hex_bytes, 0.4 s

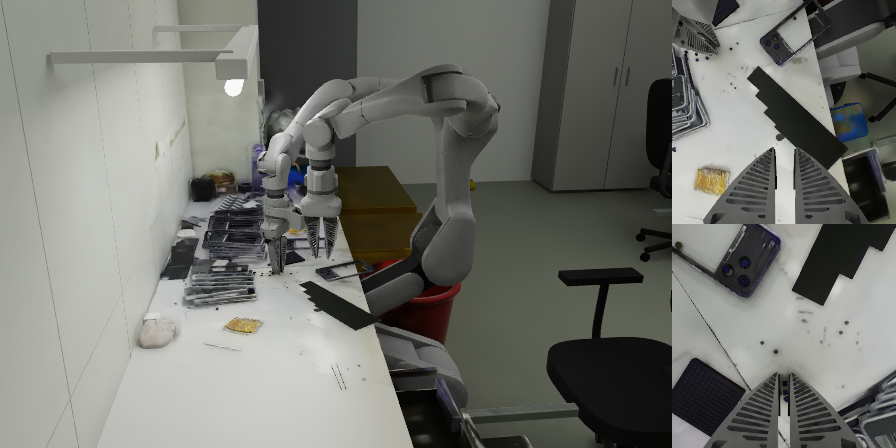R -178 793 1767, 0 100 0, -42 0 -91, 11. L -36 639 1529, 1 100 6, 99 0 -15, 24. Camera 808, 0 34 94, 100 0 0

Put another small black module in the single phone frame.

7FB7FF804801803811FE3800800800800800800C9A
